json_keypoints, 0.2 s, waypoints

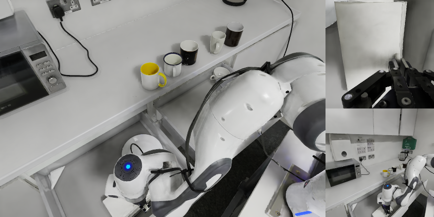R 473 400 -127, 1 0 -100, -99 13 -1, 9. Camera 277 491 710, 39 -46 -80, -76 -65 0
{"arm": {"points": [472.3, 399.7, -7.2, 487.5, 398.2, -127.1, 458.9, 402.0, -127.3]}}

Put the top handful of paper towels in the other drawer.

{"arm": {"points": [498.2, 394.4, 52.3, 507.6, 392.8, -67.7, 487.8, 395.4, -67.6]}}
